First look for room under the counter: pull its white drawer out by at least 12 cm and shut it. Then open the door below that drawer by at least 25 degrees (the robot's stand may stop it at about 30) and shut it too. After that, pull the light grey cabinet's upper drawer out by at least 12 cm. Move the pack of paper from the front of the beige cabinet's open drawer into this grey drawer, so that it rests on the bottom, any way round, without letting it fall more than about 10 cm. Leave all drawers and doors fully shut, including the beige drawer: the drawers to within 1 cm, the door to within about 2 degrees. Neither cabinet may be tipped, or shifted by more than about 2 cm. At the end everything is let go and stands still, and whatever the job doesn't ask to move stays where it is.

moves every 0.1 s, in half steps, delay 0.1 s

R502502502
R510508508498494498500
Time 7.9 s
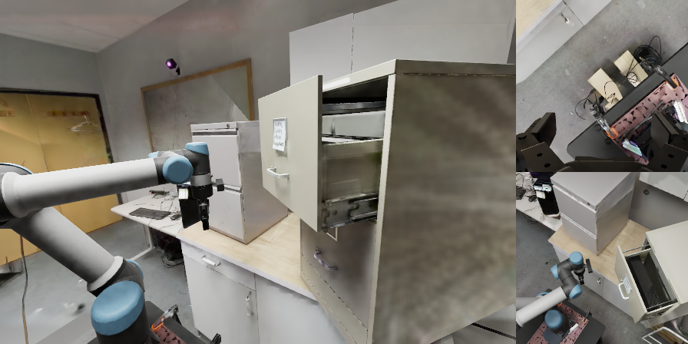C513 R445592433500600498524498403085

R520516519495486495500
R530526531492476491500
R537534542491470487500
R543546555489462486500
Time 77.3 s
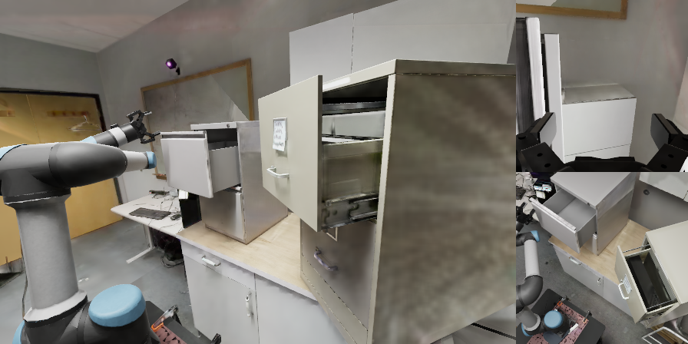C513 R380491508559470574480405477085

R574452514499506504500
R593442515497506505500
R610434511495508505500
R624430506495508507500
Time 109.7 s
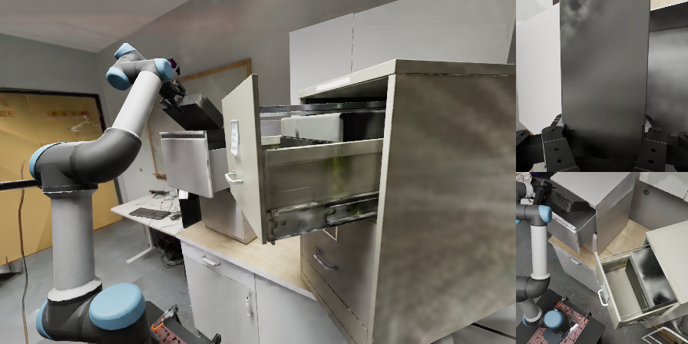C513 R416476512555568549458573446052

R505534507488502511490
R505530505489500508490
R505528507491500508490
R508530509491500506490
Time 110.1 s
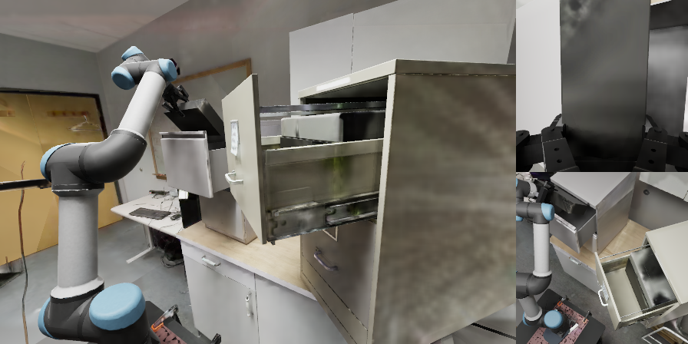C513 R416482514551574544454567442053

R510532508491500508490
R510532510489500508490
R507522505493500505490
R507520507493500505490
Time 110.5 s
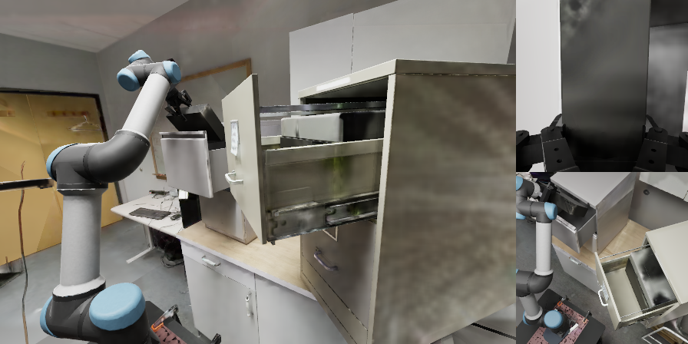C513 R418487515548578541451562438053

R507524507495500505490
R510530510493500505490
R510532510491500506490
R510530510491500506490
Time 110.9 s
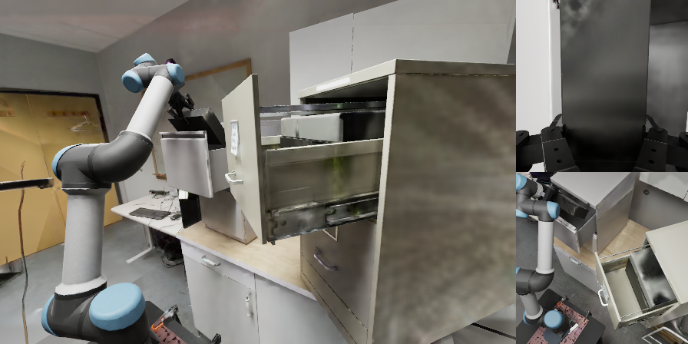C513 R419491517545581538449558436053

R510526510493500505490
R508528511493500505490
R510528510493500505490
R511534512493500505490
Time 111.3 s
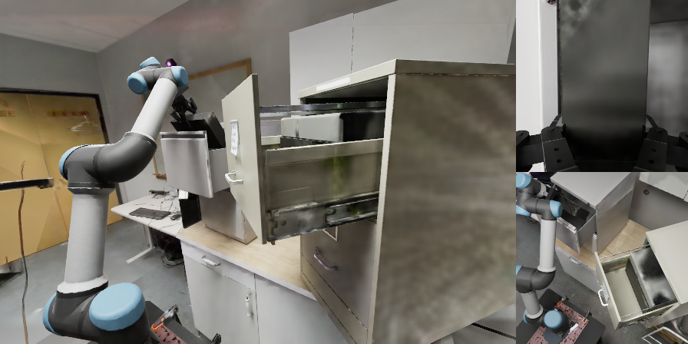C513 R421496519543584534447554434053

R511532512493500505490
R511532512493500505490
R510526508493500505490
R510526508493500505490
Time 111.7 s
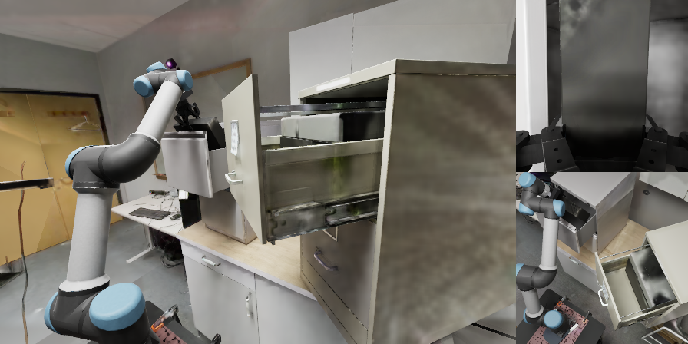C513 R423501522540586531446549432053

R508530509493500505490
R508532511493500505490
R510534510493500505490
R510530510493500505490
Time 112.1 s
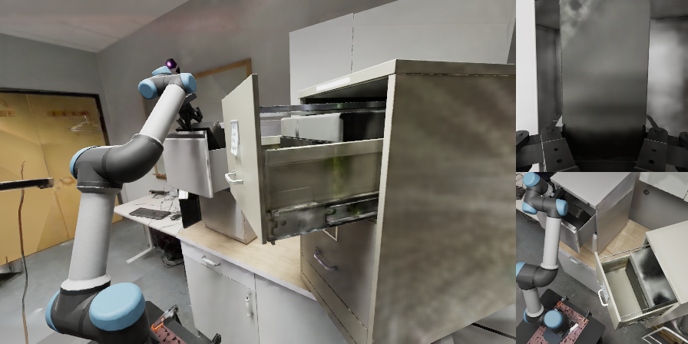C513 R424506523537589527444545430053

R508528509493500505490
R505528507493500505490
R507530505491500506490
R507534505491500508490
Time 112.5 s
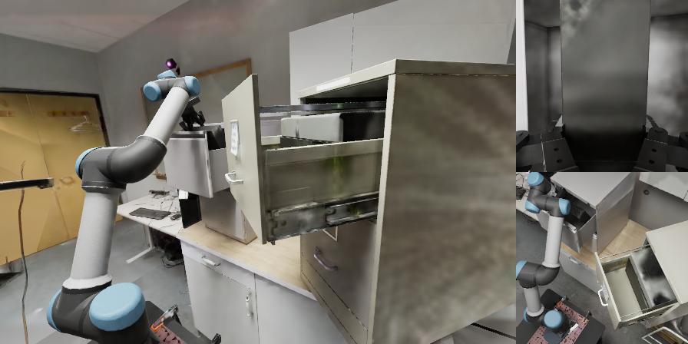C513 R426511525535591524443541429053

R507536507491500508490
R505536507491500508490
R505536505489500506490
R502538502489500508490
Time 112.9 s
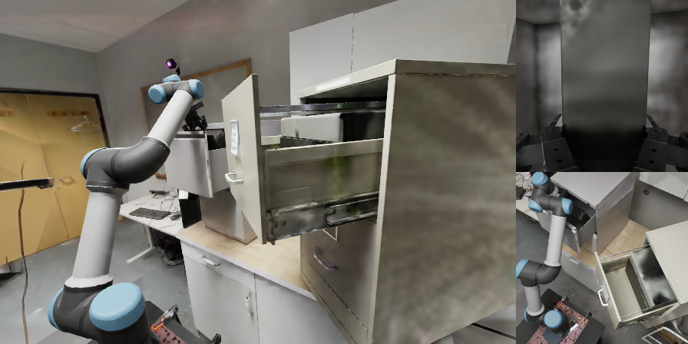C513 R427516526531593520441535427053

R502536500489500508490
R502530500491500508490
R499528496491500508490
R497532494489500508490
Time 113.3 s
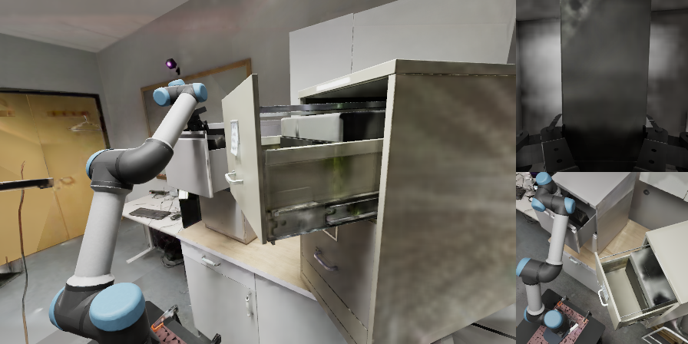C513 R427522527527595514440528425053

R495536493487500509490
R495534493487500509490
R497524493491500508490
R497522493493500507490
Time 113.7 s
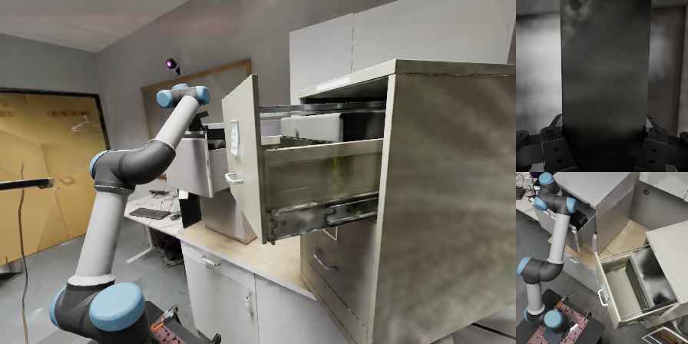C513 R426528526522597508439520424053

R496522491491500508490
R494526489489500508490
R494520489489500508490
R494520491491498506490
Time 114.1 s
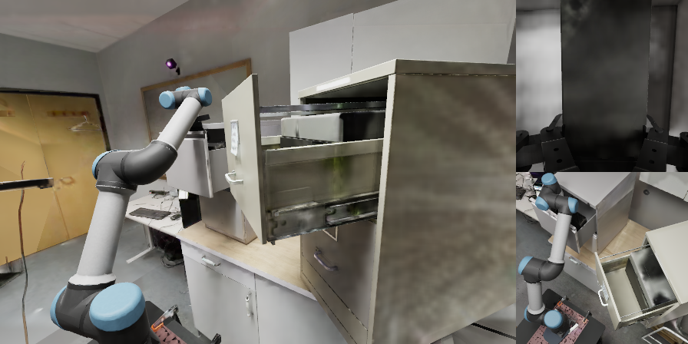C513 R426531525518598504438514423053

R495518493493498505490
R495518493493500505490
R494514491493500505490
R496514491493500505490
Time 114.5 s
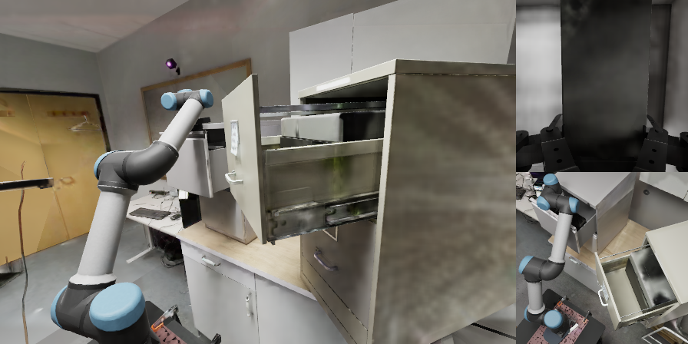C513 R425534524515599500438509422053

R497512493495500505490
R497512493495500505490
R497510494
R497510494
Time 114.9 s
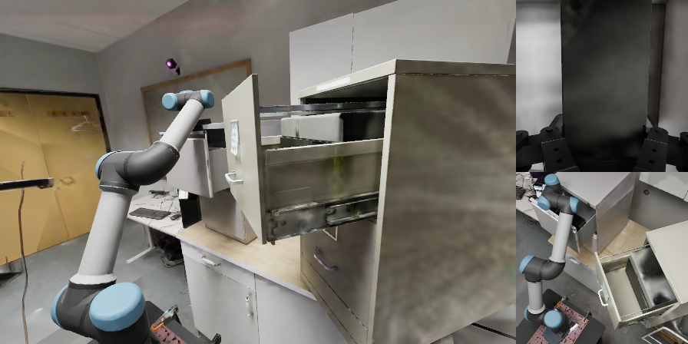C513 R424536523513599497438506422054

R497512496496502503490
R497512494
R497508494496500503490
R497508494
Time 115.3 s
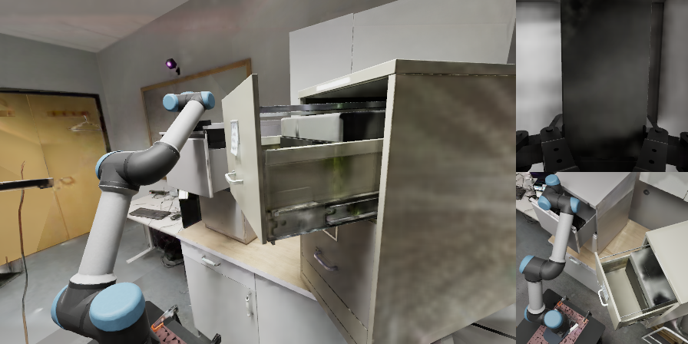C513 R424538523512599496438504422054

R497504494496500503490
R497506494
R497504493
R497506494496500503490
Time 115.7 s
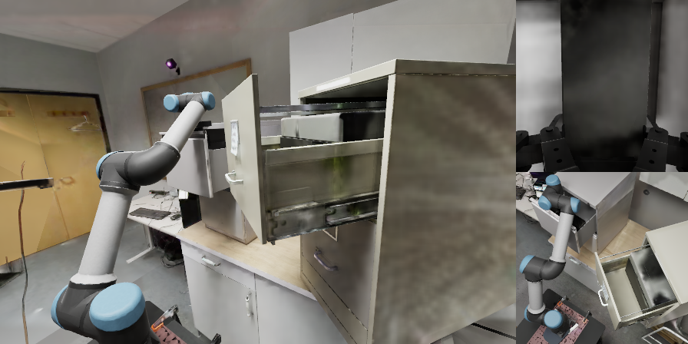C513 R424538523512599495438503422054

R497504493
R497504494
R497506493
R497504494498500502490
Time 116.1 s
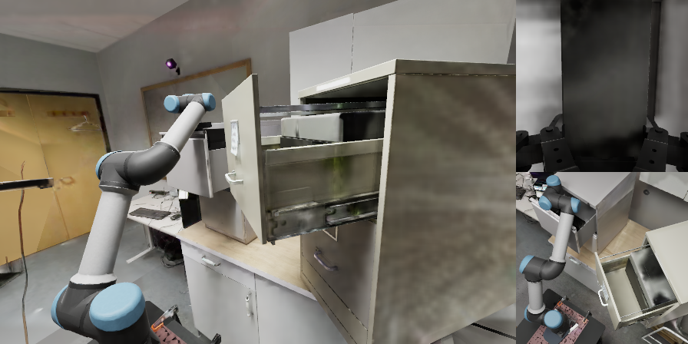C513 R424540523511599493438502422054

R497502493
R497500494
R497500494
R497498494
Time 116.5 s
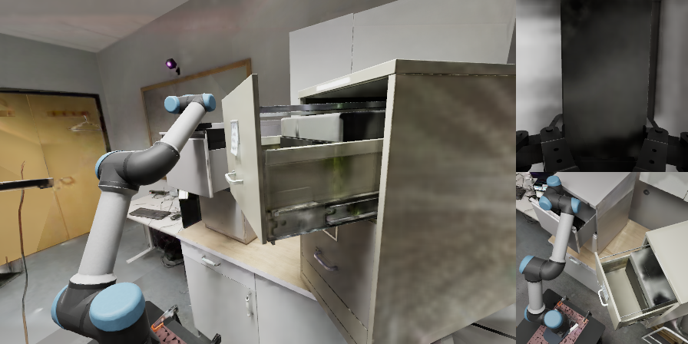C513 R424540523511599493438501422054

R497500494
R497498494
R499498496
hold
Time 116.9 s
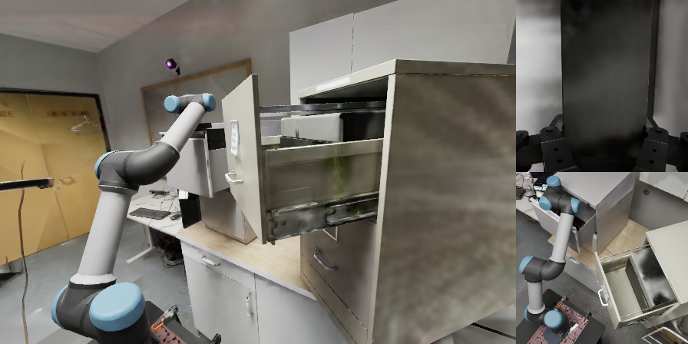C513 R423540522510599493438501422054

hold
hold
hold
R500500498498500502523
R500500498498500502523
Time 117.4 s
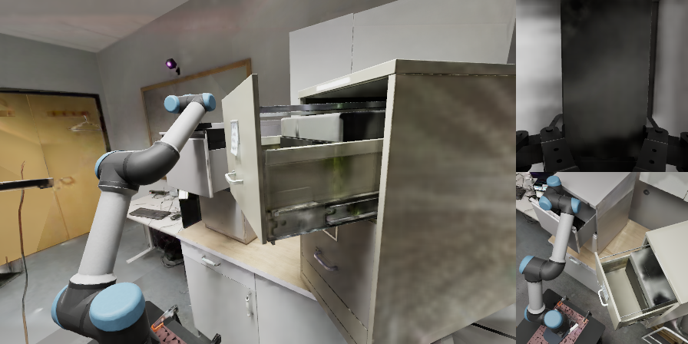C513 R423540522510599493438500422054

R500500500500500500523
R500504502500500500520
R500504502500500500509
R498504502
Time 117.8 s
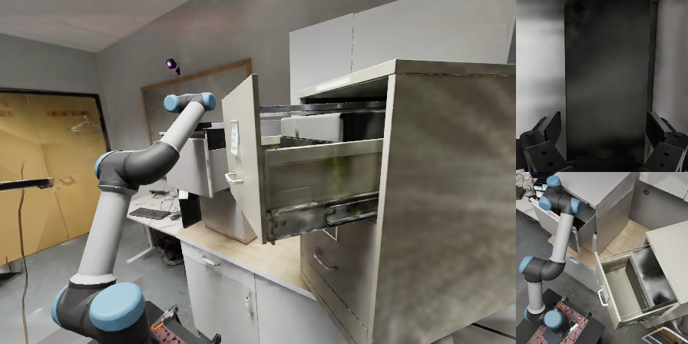C513 R423539522510599493438501422076

R500504502
R500504502
R500506500
hold
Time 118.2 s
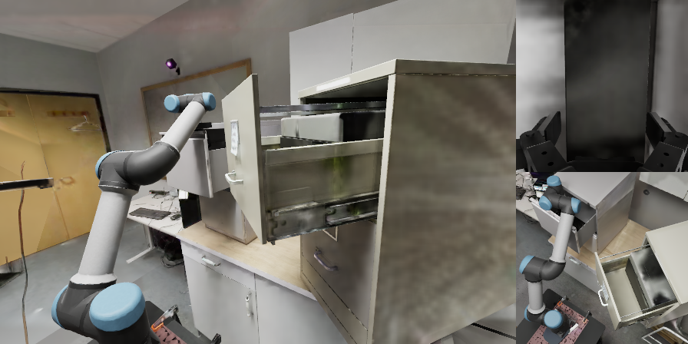C513 R423540522509599493438500422076

hold
hold
R503488506504500497500
R508478509507500493500
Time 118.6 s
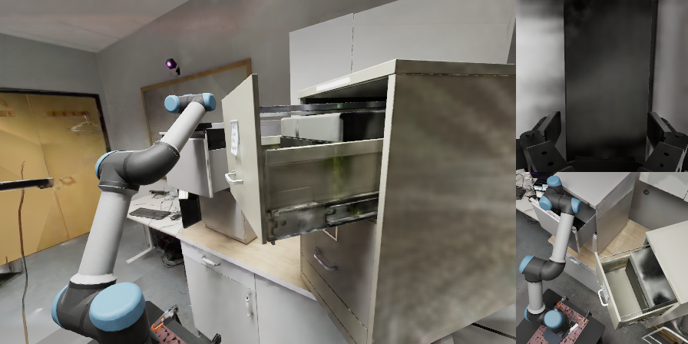C513 R423540522509599493438500422076

R511470514510500490500
R508480511509500492500
R506476511513500491500
R508476511514500489500
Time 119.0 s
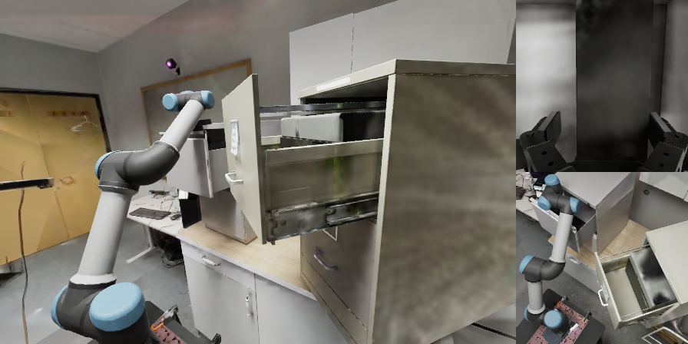C513 R425536524514599498438507422076

R511468512518500486500
R511468512518500486500
R508466511518500486500
R505466507516500487500
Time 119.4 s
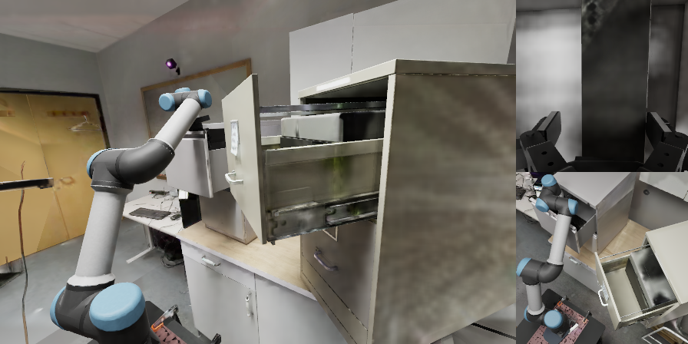C513 R427531526522597508439520423076

R503474504511500492500
R500474500509500494500
R500472500509500494500
R500464500511500492500
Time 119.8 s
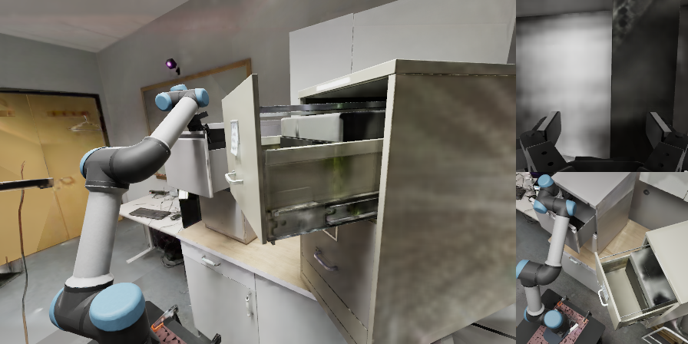C513 R427526527527595514440528425076

R500472500507500493500
R500472500507500495500
R500470498507500495500
R500464498507500495500
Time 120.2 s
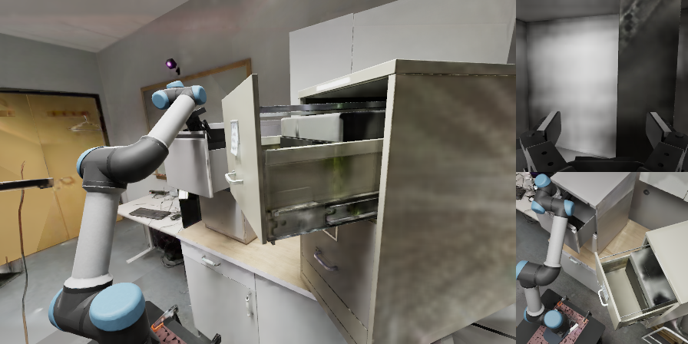C513 R428522527531593519441534426076

R498462498507500495500
R498462498509500494500
R498466500509500494500
R500470500507500495500
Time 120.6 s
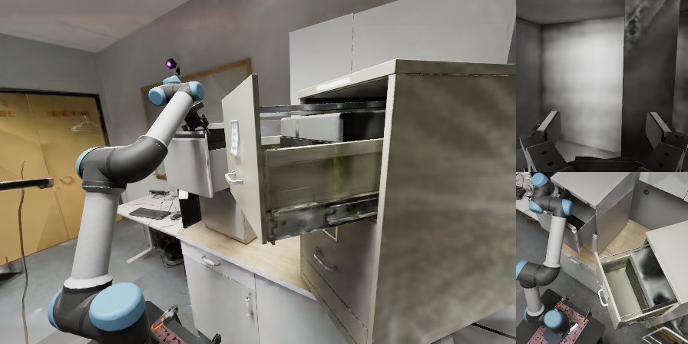C513 R428515527534591523443540428076

R495470495
R492474489504498497500
R489476488
R487478486
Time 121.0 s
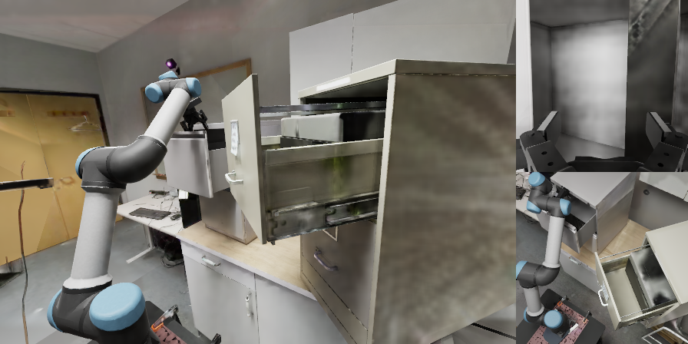C513 R427510526536590526444543429076

R485476485502498500500
R484478483504498499500
R484478483
R484476481504498499500
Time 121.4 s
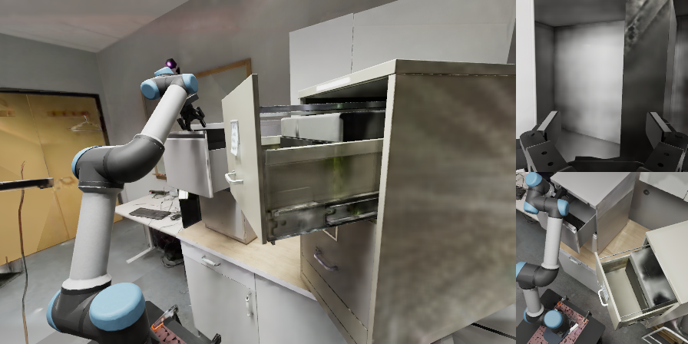C513 R424506523536589528445545430076

R482474481
R484476481504496499500
R488480488
R487486486
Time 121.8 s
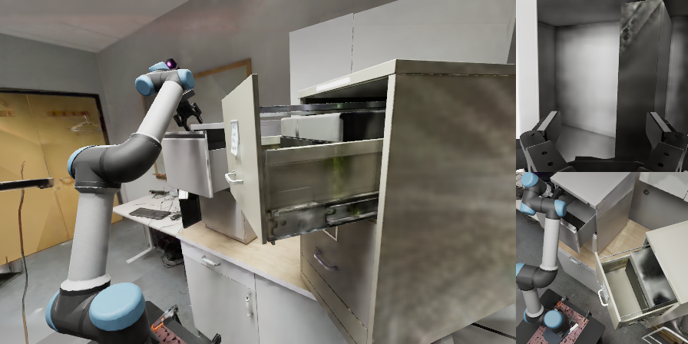C513 R422502520536588530446546430076

R484484483504500499500
R479484478504498497500
R479480476506498497500
R479480478
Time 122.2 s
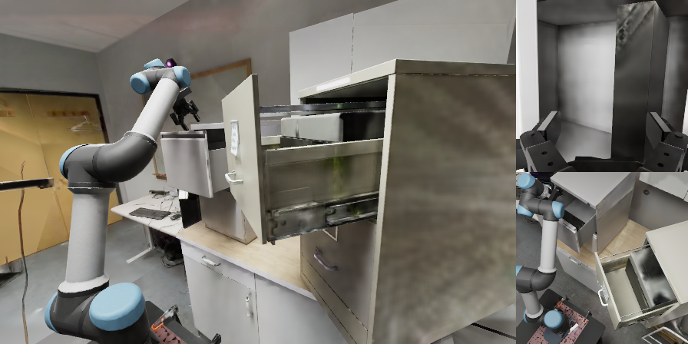C513 R419499517536587532447548430076

R484484479504500499500
R489490488
R497496493
hold
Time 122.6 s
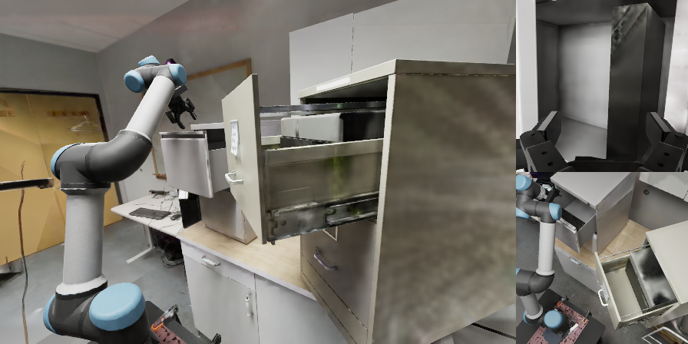C513 R417497514537587534448549431076

hold
hold
hold
R492498489504500497460
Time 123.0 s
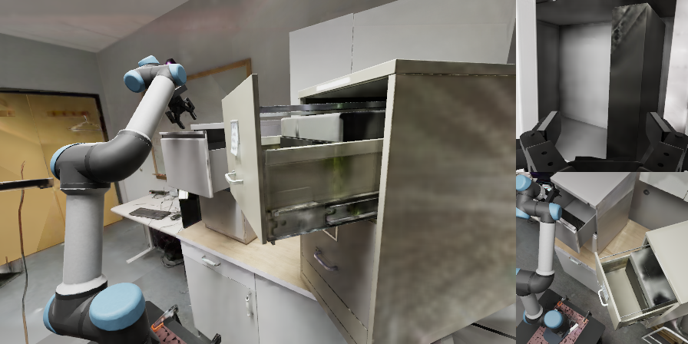C513 R417497514537587534448550431076

R484496481506500497460
R479496474507500495460
R479494474507500495460
R479496474507498495460
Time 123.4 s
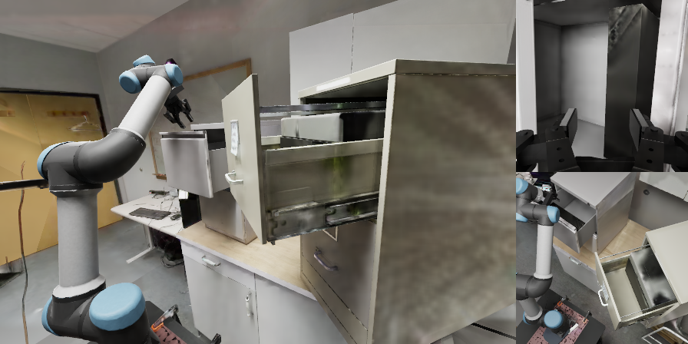C513 R414496511539585537449553432042

R484498481506498497464
R484502481506500497476
R482504479505502495490
R479506474507502495500
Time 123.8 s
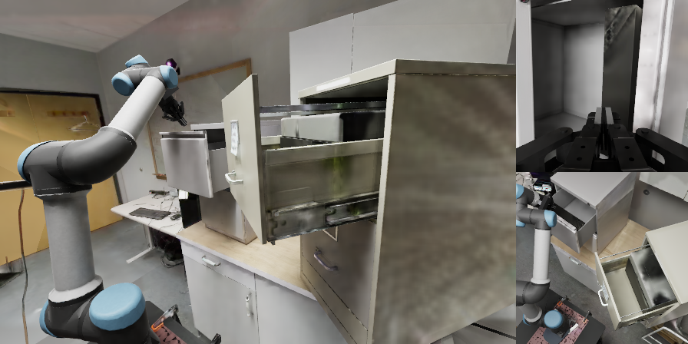C513 R411496507541582540450557434001

R479504476507500495500
R481510477509500494500
R481512477509500492499
R481516477509502492499
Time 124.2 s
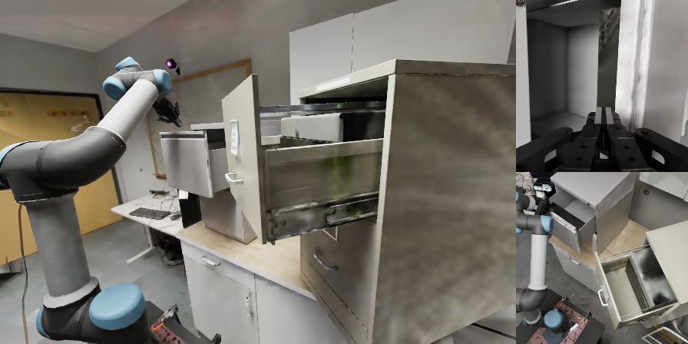C513 R408498503544579543452561437001

R487510484505500495499
R488514488505502495499
R489520488507502495499
R487528484509502492499
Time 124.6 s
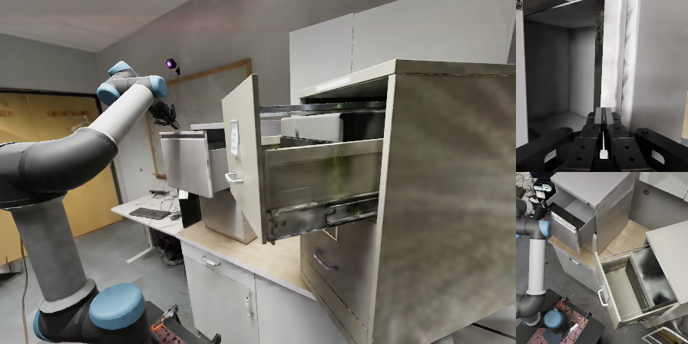C513 R405500500547575546454566440001

R492518489505500495499
R493518493505502495499
R495522495505502495499
R493532493509504492499
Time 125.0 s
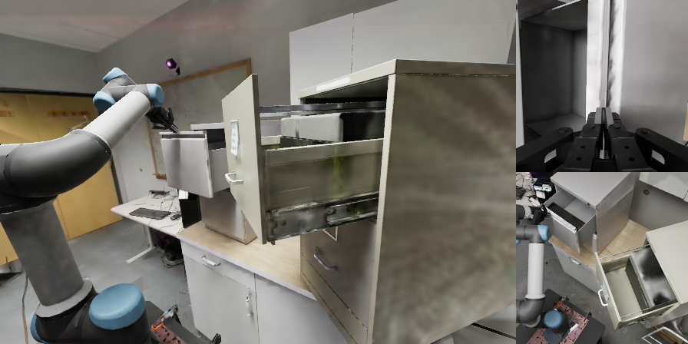C513 R404504499550571548456570443001

R495530493507502493499
R495530495507502495499
R497530496505502495499
R497532496507502495499
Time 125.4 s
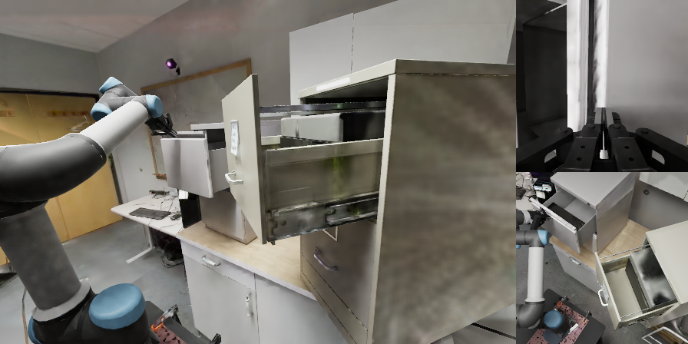C513 R403509498554567551458574447001

R498530498505502493499
R500526500
R501522506
R503514507
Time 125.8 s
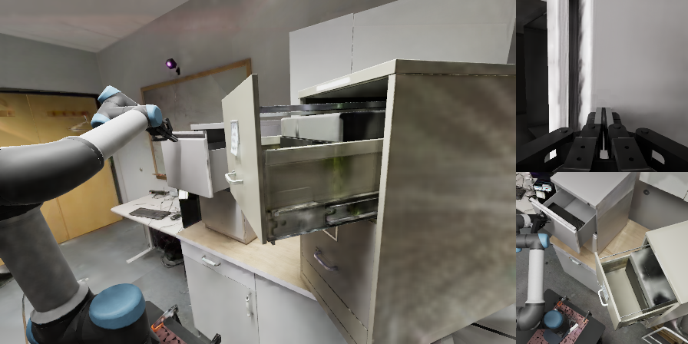C513 R403514497557564552460577449001

R506506509
R508502509
R508502511
R508502511
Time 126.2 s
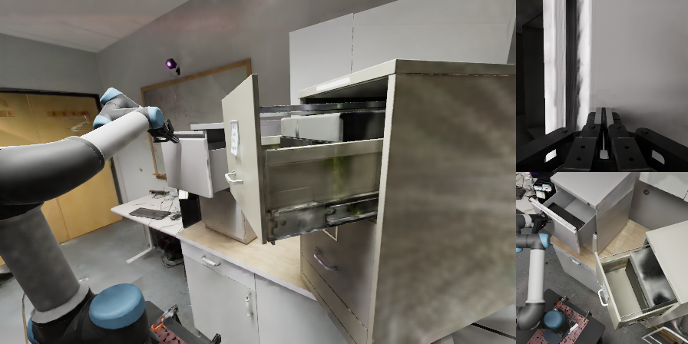C513 R404515499557564552460577449001

R509502513
R509502513
R509502513
R509502515
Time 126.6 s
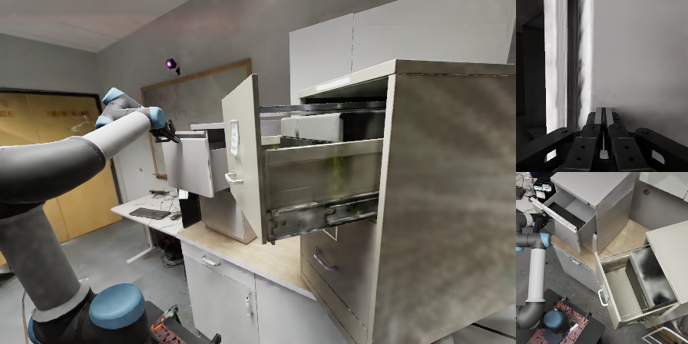C513 R405515500557564552460577449001

R512502518
R517502523
R519502527
R520502529
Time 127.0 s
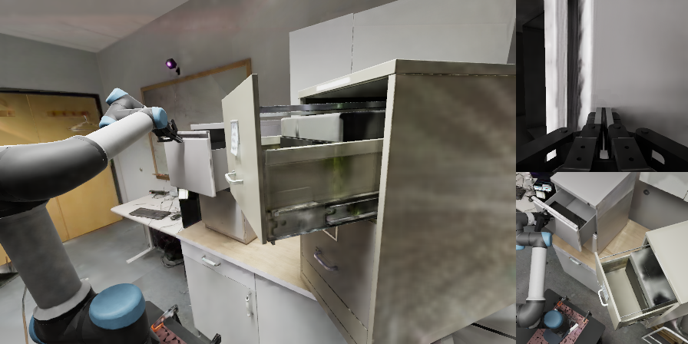C513 R407515503557564552460577449001

R522502530
R522502530
R522502530
R519502527
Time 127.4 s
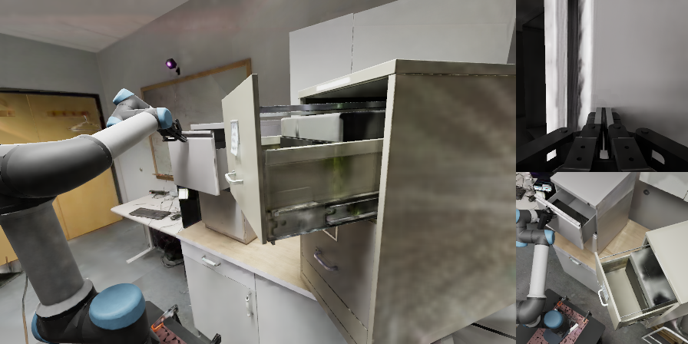C513 R411515507557564552460577449001

R519502527
R520502529
R522502530
R523502532
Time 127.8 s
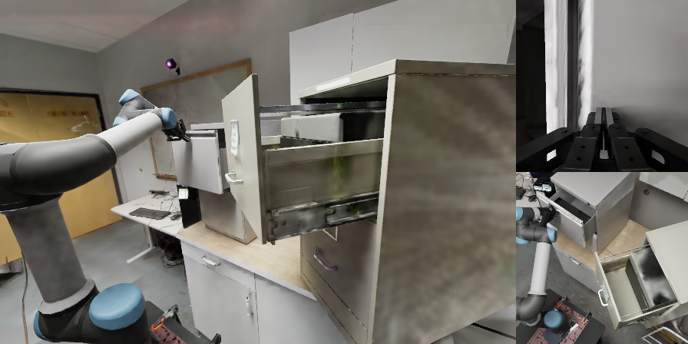C513 R414515511557564552460577449001

R519502527
R520502529
R520502529
R523502532
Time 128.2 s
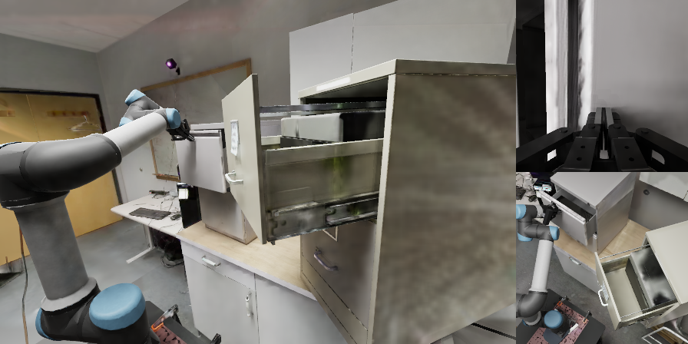C513 R418515515557564552460577449001

R522502530
R519502527
R519502527
R520502529
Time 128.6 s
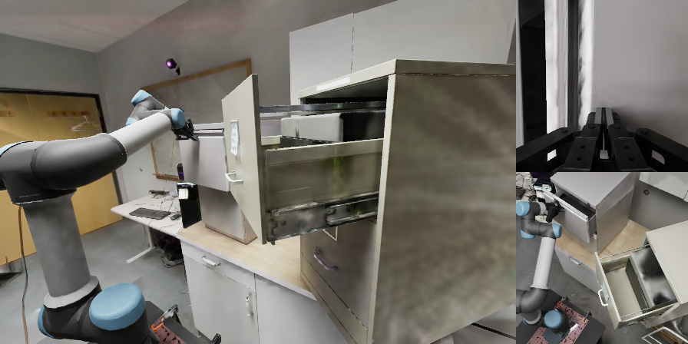C513 R421515520557564552460577449001

R522502530
R523502532
R519502527
R519502527
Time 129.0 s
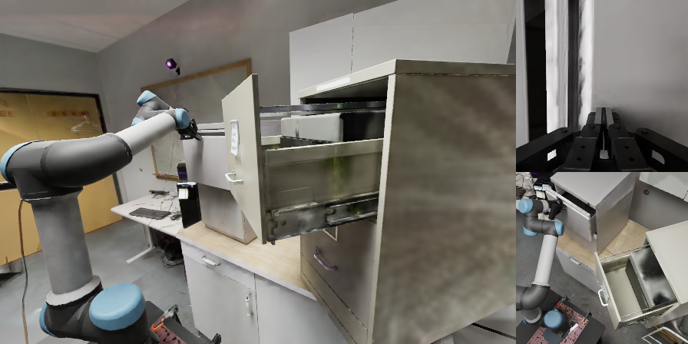C513 R425515524557564552460577449001

R517502525
R519502527
R517502525
R517502523
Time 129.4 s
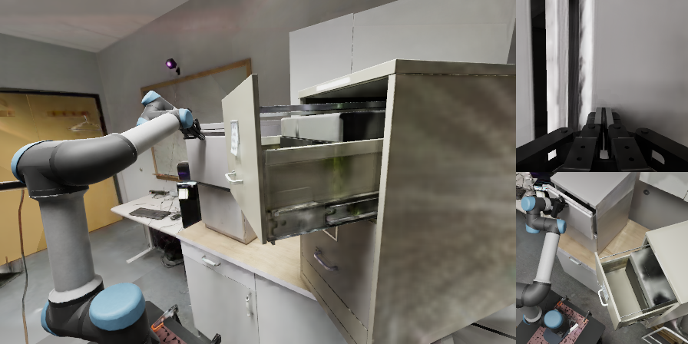C513 R428515528557564552460577449001

R514502522
R511502516
R511502516
R511502514
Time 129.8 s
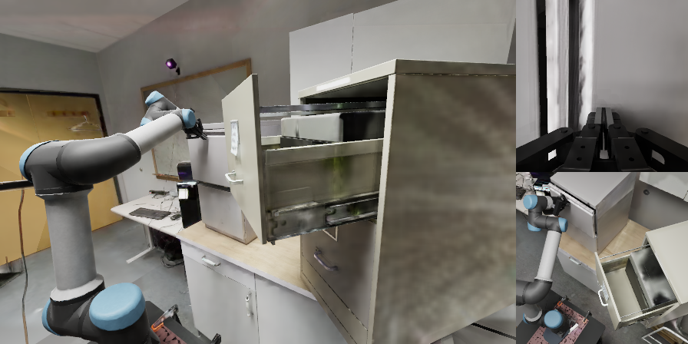C513 R430515531557564552460577449001

R511502516
R509502515
R509502515
R509502513
